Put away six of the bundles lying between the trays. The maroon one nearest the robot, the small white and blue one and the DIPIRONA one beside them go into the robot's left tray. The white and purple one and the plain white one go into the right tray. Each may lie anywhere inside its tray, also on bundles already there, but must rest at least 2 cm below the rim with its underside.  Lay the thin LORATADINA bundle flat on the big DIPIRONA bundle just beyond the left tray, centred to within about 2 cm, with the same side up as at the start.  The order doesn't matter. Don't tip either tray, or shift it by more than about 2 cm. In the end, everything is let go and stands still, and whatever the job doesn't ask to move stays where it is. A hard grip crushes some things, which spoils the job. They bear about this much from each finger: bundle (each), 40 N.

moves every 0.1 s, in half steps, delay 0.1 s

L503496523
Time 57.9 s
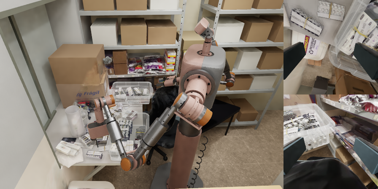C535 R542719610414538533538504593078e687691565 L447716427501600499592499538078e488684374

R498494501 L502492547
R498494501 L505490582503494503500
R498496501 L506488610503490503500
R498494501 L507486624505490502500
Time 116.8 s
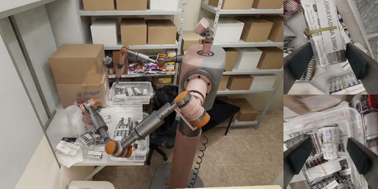C535 R449710602479598504522500597056e544659593 L431734459514596524586500449051e472664378

L502530499
L500516500499500498516
L500506500499500498516
Le505508502
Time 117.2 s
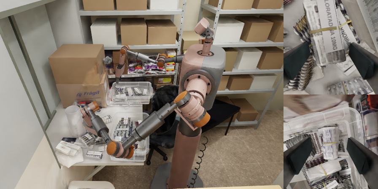C535 R449710602479598504522500597056e544659593 L432739459515596523586499449067e473667379

hold
hold
hold
hold
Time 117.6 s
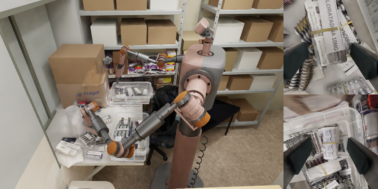C535 R449710602479598504522500597056e544659593 L431739459515596523586499449067e473666379

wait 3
L498476496
L496452491
L494418490
L487390484
L487402488
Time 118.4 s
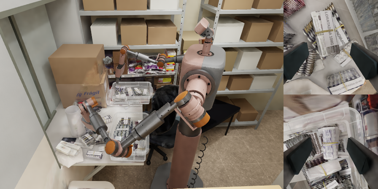C535 R449710602479598504522500597056e544659593 L431724457516596523586498449067e471662377

L490426491
L496462495
L497488499
hold
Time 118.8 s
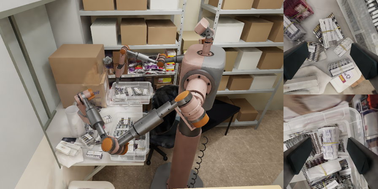C535 R449710602479598504522501597056e544659593 L430714456515596523586499448067e469657376

hold
hold
hold
hold
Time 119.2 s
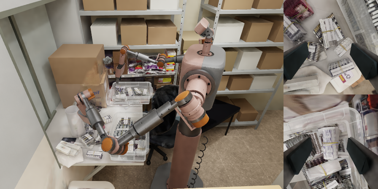C535 R449710602479598504522501597056e544659593 L430714456515596523586499448067e469657376

hold
hold
hold
hold
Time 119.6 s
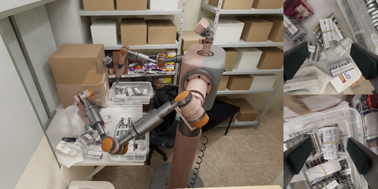C535 R449710602479598504522501597056e544659593 L430714456515596523586499448067e469657376

hold
hold
hold
hold
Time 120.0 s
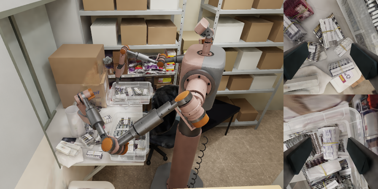C535 R449710602479598504522501597056e544659593 L430714456515596523586499448067e469657376

done
